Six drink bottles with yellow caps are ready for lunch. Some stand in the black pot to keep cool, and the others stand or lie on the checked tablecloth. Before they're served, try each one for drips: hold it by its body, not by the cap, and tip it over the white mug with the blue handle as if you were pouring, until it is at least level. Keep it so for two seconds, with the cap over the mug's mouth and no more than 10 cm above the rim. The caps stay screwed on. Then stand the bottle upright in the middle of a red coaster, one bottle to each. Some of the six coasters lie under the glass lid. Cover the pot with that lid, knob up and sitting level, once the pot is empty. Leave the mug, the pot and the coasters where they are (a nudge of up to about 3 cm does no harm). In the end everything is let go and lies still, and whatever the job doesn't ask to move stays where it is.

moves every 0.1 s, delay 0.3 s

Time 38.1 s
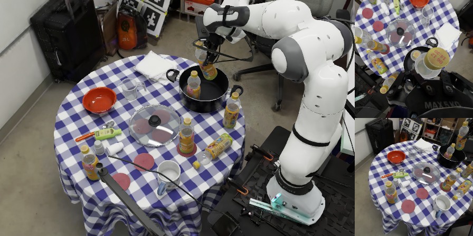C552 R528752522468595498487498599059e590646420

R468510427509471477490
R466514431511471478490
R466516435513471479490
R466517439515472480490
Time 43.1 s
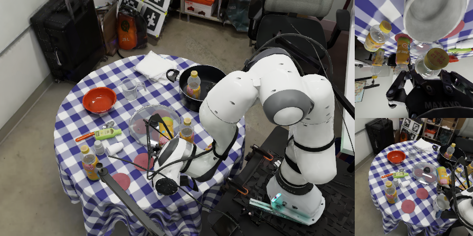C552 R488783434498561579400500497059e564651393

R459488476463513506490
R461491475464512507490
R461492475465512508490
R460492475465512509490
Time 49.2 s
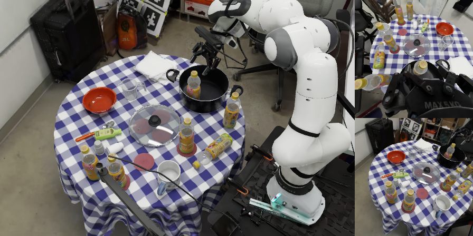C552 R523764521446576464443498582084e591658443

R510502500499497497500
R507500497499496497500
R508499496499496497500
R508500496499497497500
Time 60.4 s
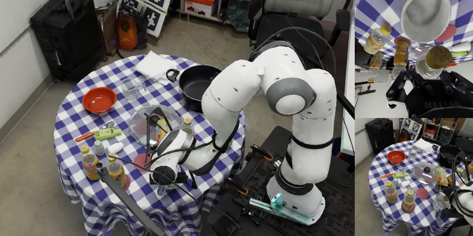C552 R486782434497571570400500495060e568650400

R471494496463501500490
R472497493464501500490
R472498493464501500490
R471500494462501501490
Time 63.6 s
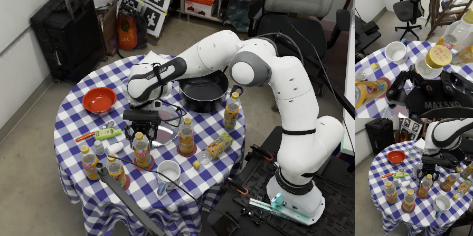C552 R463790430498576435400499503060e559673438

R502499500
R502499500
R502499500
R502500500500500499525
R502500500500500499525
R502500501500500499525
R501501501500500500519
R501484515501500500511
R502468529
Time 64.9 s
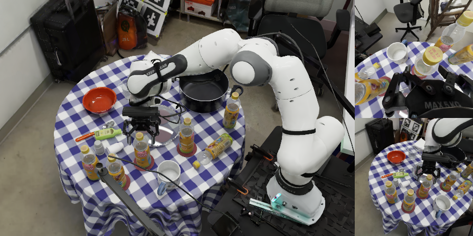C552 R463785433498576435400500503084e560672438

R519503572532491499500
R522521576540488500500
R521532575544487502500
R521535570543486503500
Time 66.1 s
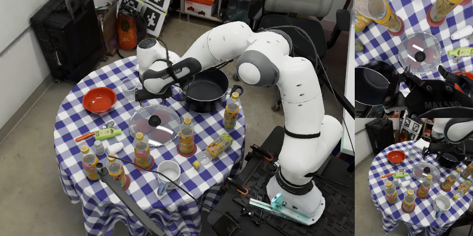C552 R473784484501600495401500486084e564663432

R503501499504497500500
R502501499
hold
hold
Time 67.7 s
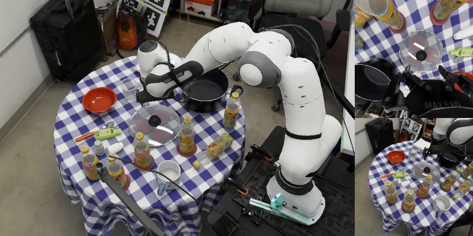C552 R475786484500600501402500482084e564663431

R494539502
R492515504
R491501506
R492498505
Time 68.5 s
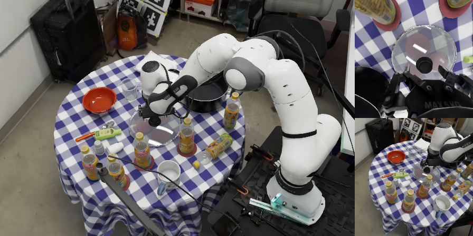C552 R474808483500600500402500482084e557673436

R501503500499500499460
R501502500499500500460
R500500500499500500460
R500499500499500500460
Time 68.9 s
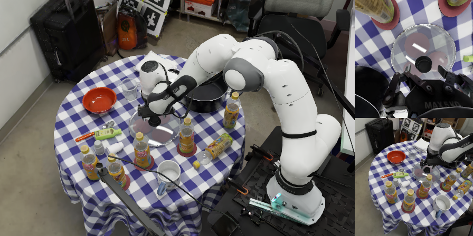C552 R474809484500600500402500482078e556673436

R500499500499500500460
R501499499499500500460
R501499499500500501460
R501499499500500501460
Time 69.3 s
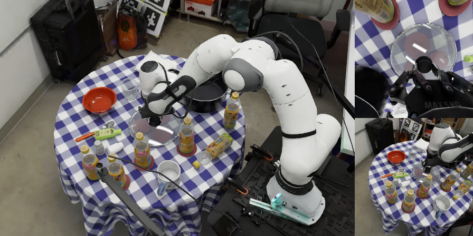C552 R474809484501600500402501483046e556674436

R501499499500500501460
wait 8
R501477499
R501454499499499500490
R507426502499496500490
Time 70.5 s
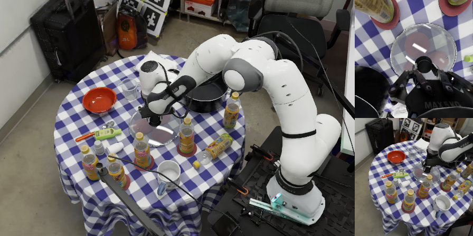C552 R474809484500600500402501483046e556673436

R512402504499493500490
R530394513499485499490
R546397520499479499490
R562417533499474498490
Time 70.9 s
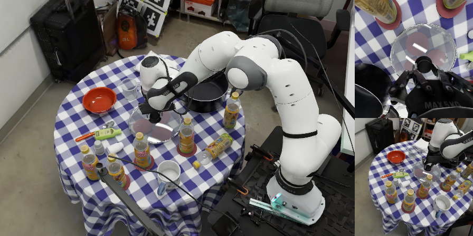C552 R474801485499600500402499481046e560669435

R570436542499472498490
R572454548499472498490
R569465550499472499490
R565470550499473499490
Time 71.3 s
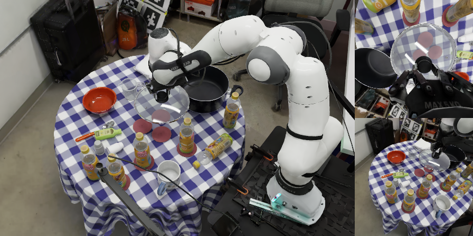C552 R486774494499600500407499462046e572657429

R562471549499473500490
R561473549500473500490
R560476549500473500490
R554487545500476500490
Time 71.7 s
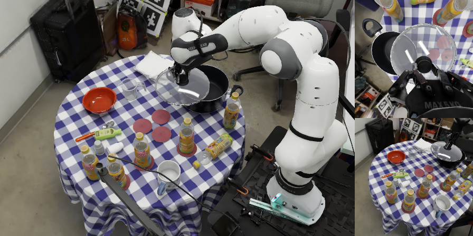C552 R508766511500600500421500439046e582652429

R547498542500478500490
R528513530500484500490
R511527520500489500490
R495533511500495501490
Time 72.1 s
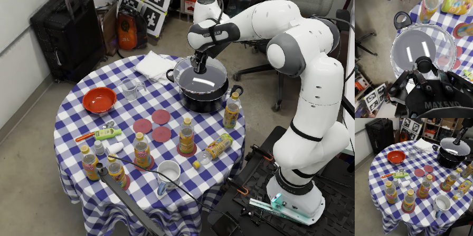C552 R528763525500600500439500421046e588652432

R486534505
R486523504
R487512505501500500490
R489504507
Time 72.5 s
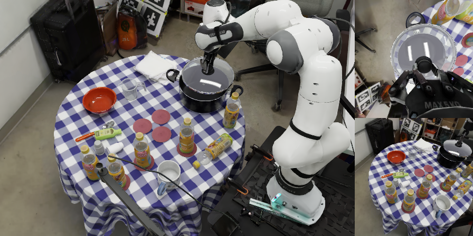C552 R536772529501600499447499415046e589654436

R491501508
R492501509
R492502508
R492503508
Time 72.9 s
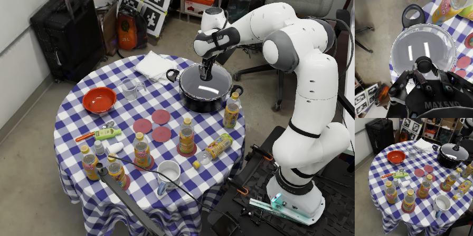C552 R534779528500600498447498415046e587656439

R493503508
R493502508
R493502508
R494502508
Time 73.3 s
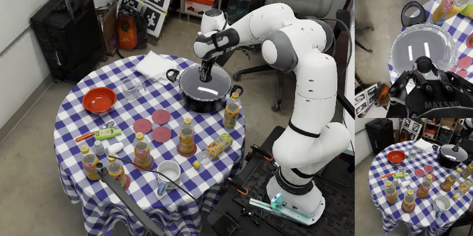C552 R534782528500600497447498415046e587657440

R494504508
R494503508
R495503508
R495502508
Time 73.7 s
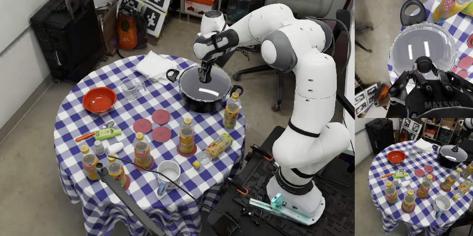C552 R533783528499600498447498415046e587658441

R495502508
R495502508
R495502508
R495502507
R496501506
R496501505
R496501505
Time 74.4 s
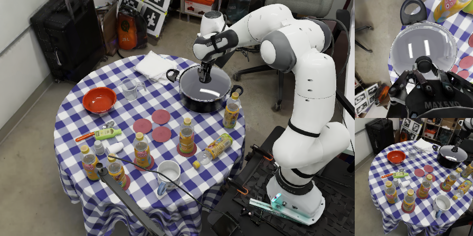C552 R533783529499600498447498415046e586658441

R497501504
R498501503
R499501501
hold
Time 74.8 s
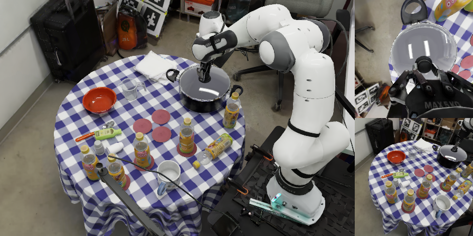C552 R533783530500600500447500415046e586658441

hold
hold
hold
R500501499500499500539
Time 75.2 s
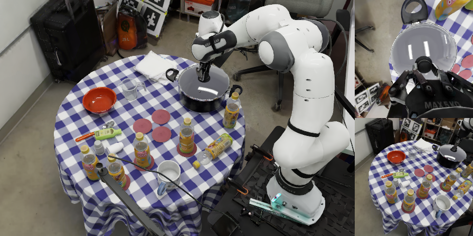C552 R532783531500600500446500416046e585659441

R500502499500499500539
R500502499500499500539
R501502499500499500532
R503478497500499500524
R504454495499498499515
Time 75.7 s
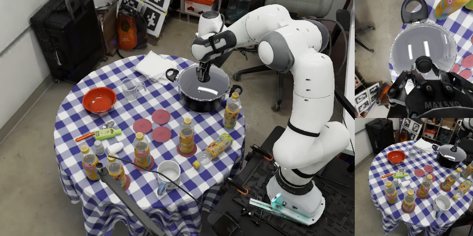C552 R532784531500600500447500415056e585659442

R507440484497494496507
R511433471495490492500
R517450447492481485500
R523470428490474478500
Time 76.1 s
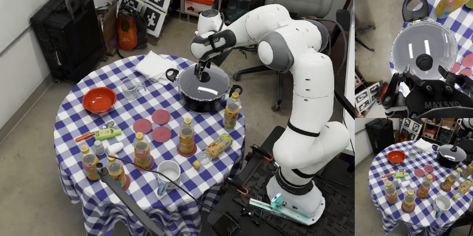C552 R531780532501600500447500415084e585658441

R528488412489467470500
R533499401489463465500
R534500404492464465500
R535498410495465466500
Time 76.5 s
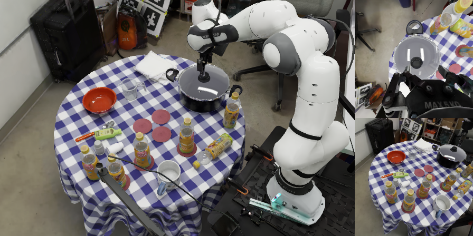C552 R534767521517598495463501407084e585653433

R534494427498471472500
R533491441500477476500
R528489462501486485500
R524489477501493491500
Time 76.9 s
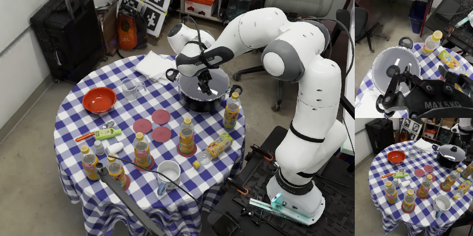C552 R539770496551586500499501400084e582651426

R520489488501498496500
R519489492
R517490492
R517491492
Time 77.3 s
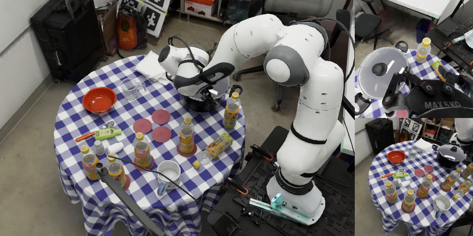C552 R542770486562578510515500401084e580649421

R514492493
R510494495
R505497497
R501499498
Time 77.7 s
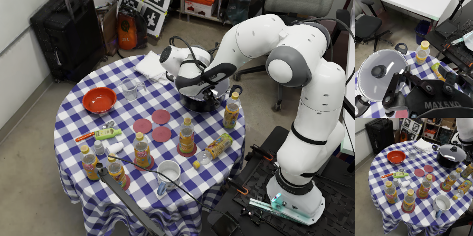C552 R544768485563577510515500401084e582648419

R498501499
R497502500
R497502501
R497502501
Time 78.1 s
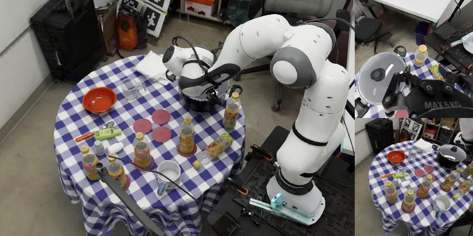C552 R547767484564576510515501401084e583646417

R498502502
R498502502
R498502502
R497502501
R497502501
R497502501
R497501502
R497501502
R498500501
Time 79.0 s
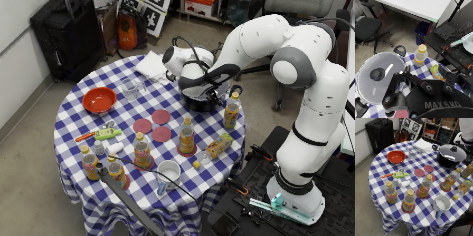C552 R547767483564576510515500401084e583647417

hold
hold
hold
hold
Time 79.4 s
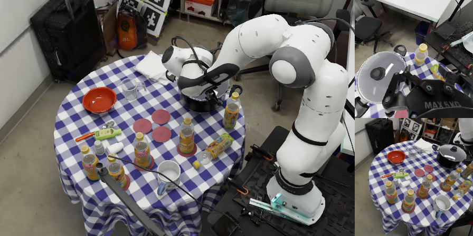C552 R546767484564576510515500401084e583647418

R515518502
R529536504
R545555507
R556567508
R551560506
R541549503
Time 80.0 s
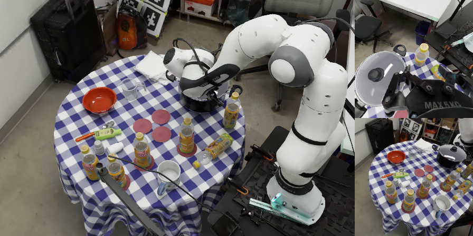C552 R549772485564577510516499401084e583648419

R524529500
R512514499
R504504498
R502501498503500501500
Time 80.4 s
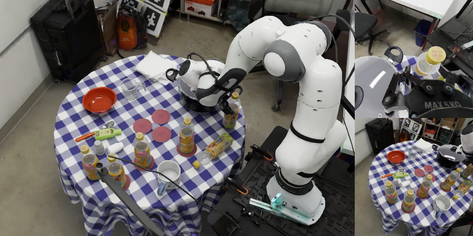C552 R563789487564576508515498401084e582650426

R503500498
R503500498
R504500497502500501460
R504500498502500501460
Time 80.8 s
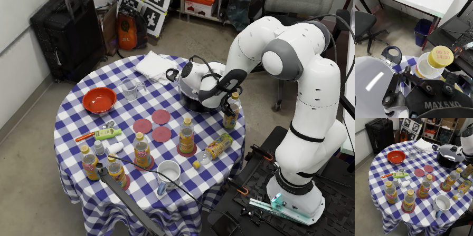C552 R564791488564576508515498401084e582651427

R504498498501500500460
R502497499501500500460
R500497500500500500460
R500498500500500500460
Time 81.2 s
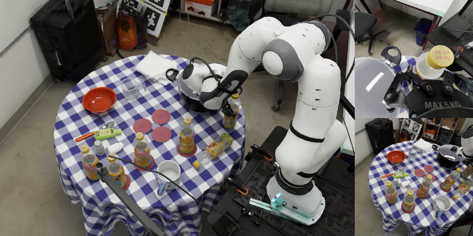C552 R565792487564577509515499401069e582651427

R500498501500500500460
R500498501500500500460
R500498500
hold
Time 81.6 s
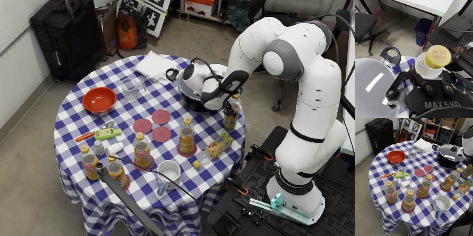C552 R565792487564577510515500401061e582651427

hold
hold
hold
hold
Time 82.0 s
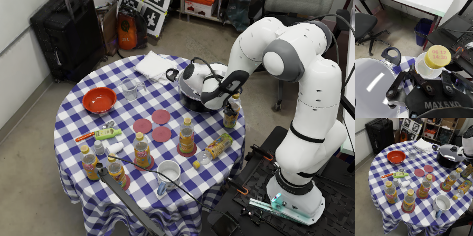C552 R565792487563577510515500401061e583650426

R498479497499499501490
R497457495
R489441481498495506490
R483433466497492509490
R471445440495486516490
R464459419493482521490
R459477407491479525490
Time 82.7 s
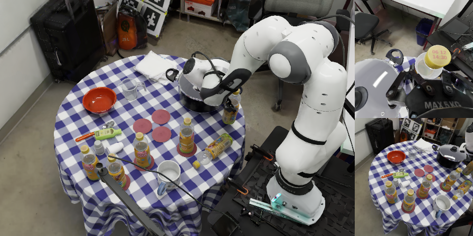C552 R563783487560579511517500402061e586647419

R459488403491477527490
R458495409489478527490
R455498417488478527490
R447499428486480527490
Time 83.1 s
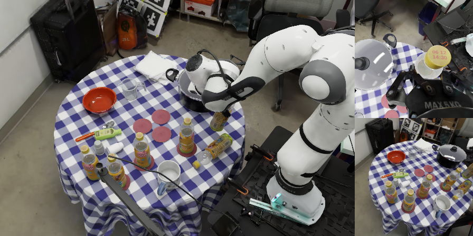C552 R550771465541590513534498406061e599640398

R440500436485481527490
R432501445483484526490
R426502451481485525490
R424503455480487523490
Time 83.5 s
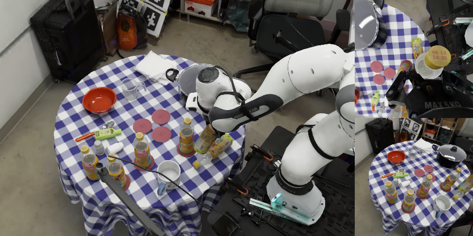C552 R535771439512599507554499416061e612640385

R423506458480488521490
R426508462481489519490
R428510464482490517490
R433513466483492516490
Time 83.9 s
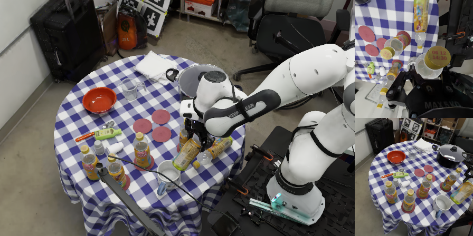C552 R515770422485598488566500425061e613640390

R436514467484493516490
R439517468483494516490
R441518467481494517490
R444521469478495519490
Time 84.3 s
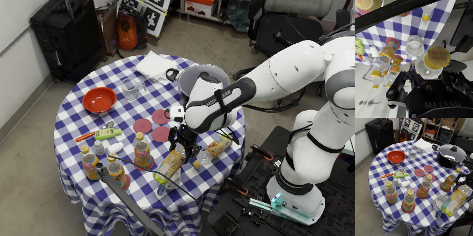C552 R498771408469589467572500431061e602640396

R446524472476496521490
R454526482478497519490
R462526491480499518490
R472521501487500513490
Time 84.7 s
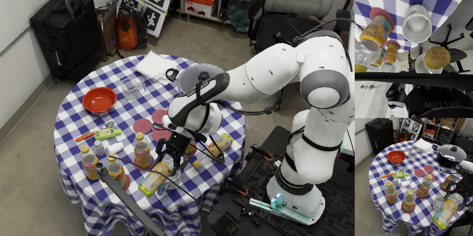C552 R486775396457574449576499435061e587642398

R479514506492501509490
R484507507495501505490
R485500504497501504490
R486498503497501503490
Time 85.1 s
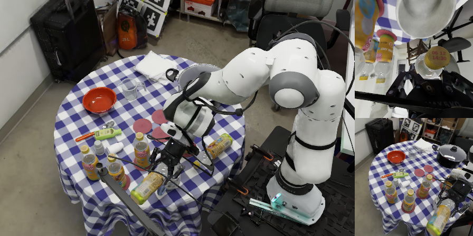C552 R480781392449557436577499437061e574647402

R487498502497501503490
R488499502497501503490
R489500502498501503490
R491501503498501502490
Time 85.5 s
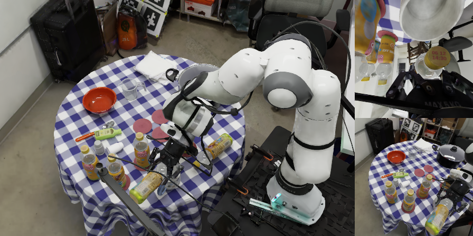C552 R478783393448556436577499436061e571648403

R494503502
R496503500
R498502498
R499501497
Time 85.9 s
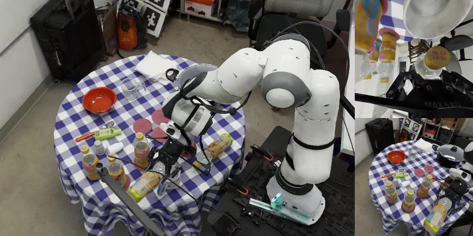C552 R476782393446554435577500436061e570649404

R500499498
hold
hold
R501499501
